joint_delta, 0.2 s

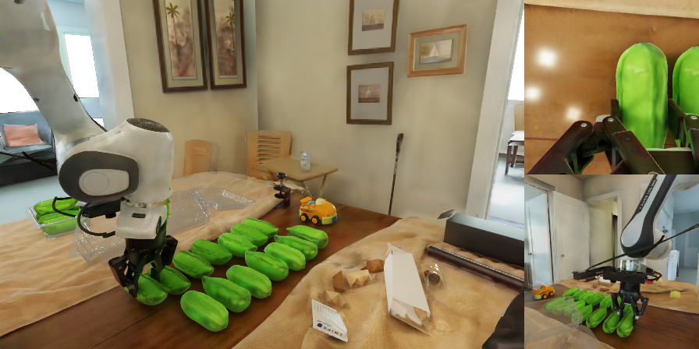R joints 24 11 -5 -148 32 157 71, 408 163 37, -5 21 -98, 98 18 -2, 46. Camera 201 -448 435, 64 72 -27, 75 -66 -2

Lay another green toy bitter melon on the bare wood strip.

R501504502498507518495466
